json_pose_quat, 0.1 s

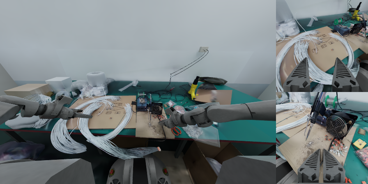R 333 -180 37, 53 37 -76, 56 -83 -1, 11. L 333 419 144, 61 -36 -71, -50 -87 0, 119. Base. Camera -129 24 586, 88 -2 -47, -2 -100 1
{"right": {"position": [0.333, -0.180, 0.037], "rotation": [0.105, -0.899, -0.273, -0.326], "gripper": 0.011}, "left": {"position": [0.333, 0.419, 0.144], "rotation": [0.101, 0.893, -0.238, 0.370], "gripper": 0.119}, "base": [0.000, 0.000, 0.000]}

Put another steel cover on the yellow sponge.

{"right": {"position": [0.332, -0.180, 0.034]}, "base": [0.000, 0.000, 0.001]}
